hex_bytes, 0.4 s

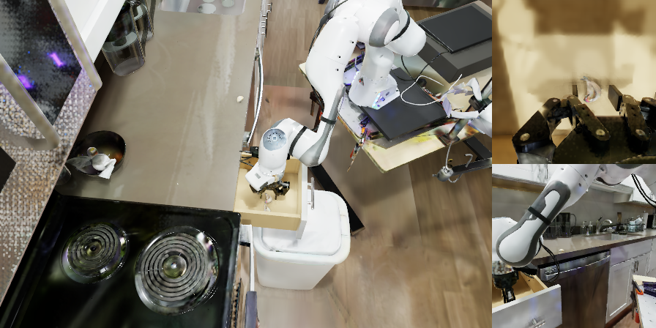R 82 1153 617, 0 100 0, 99 0 -10, 50. Camera 1001, 0 84 55, 100 0 0

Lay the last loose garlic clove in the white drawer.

80580380280080080071A
